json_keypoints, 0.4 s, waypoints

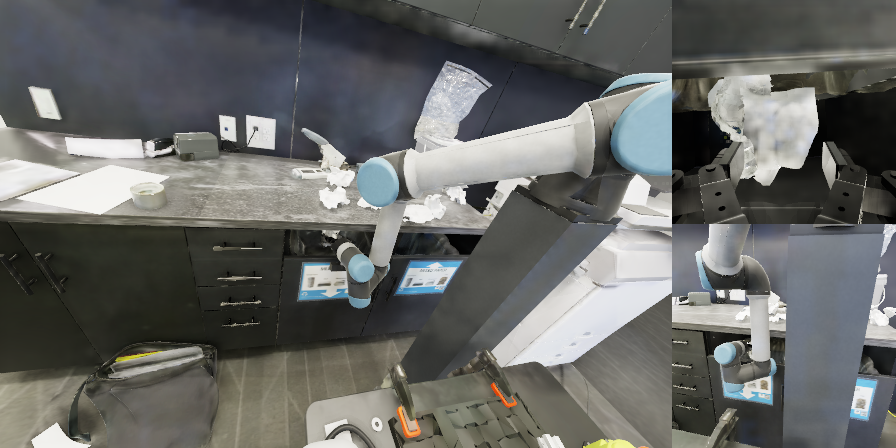R 420 370 -134, 96 10 -28, -8 99 7, 57. Camera -331 623 431, 80 -27 -53, -21 -96 18
{"arm": {"points": [305.6, 358.3, -100.5, 423.2, 331.7, -136.7, 417.3, 407.8, -131.1]}}

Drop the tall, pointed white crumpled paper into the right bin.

{"arm": {"points": [297.2, 356.8, -91.9, 416.0, 316.9, -129.8, 407.3, 420.8, -122.0]}}
